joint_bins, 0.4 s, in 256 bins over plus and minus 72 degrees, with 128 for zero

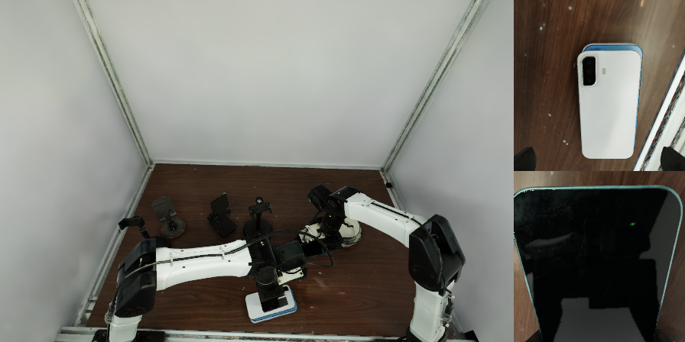R joints 34 114 88 -64 -4 -72, 302 -180 76, -3 5 -100, 96 28 -2, 71. L joints -71 114 97 -63 0 3, 135 1 111, 4 -15 -99, -96 -27 0, 88. Camera -124 49 876, 69 0 -72, 3 -100 2

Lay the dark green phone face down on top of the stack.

127 114 115 142 103 134 164 135 105 100 156 137 135 255
